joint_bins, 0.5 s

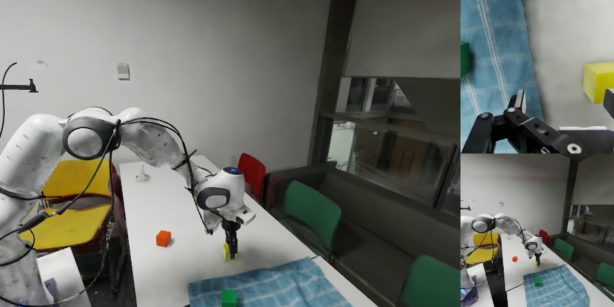R joints -26 34 6 -104 -2 140 12, 616 -228 100, 4 2 -100, 52 85 4, 88. Camera 88 -798 749, 63 71 -31, 76 -65 4

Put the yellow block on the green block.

141 142 128 147 126 123 135 254
